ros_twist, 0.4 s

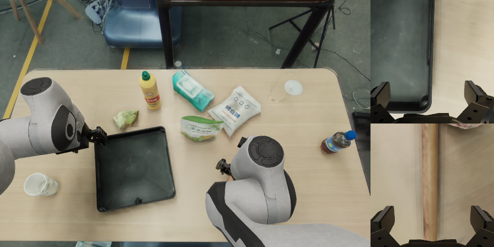R 387 -175 106, 0 0 -100, -39 -92 0, 85. L 453 332 102, -16 -3 -99, -31 95 2, 85. Camera 246 -32 893, 38 5 -93, 8 -100 -2

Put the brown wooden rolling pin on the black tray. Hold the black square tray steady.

right_twist: {linear: {x: -0.001, y: 0.001, z: -0.001}, angular: {x: 0.00, y: 0.00, z: 0.00}}
right_gripper: {position: 0.085}
left_twist: {linear: {x: 0.008, y: 0.006, z: -0.013}, angular: {x: -0.01, y: 0.01, z: -0.08}}
left_gripper: {position: 0.085}
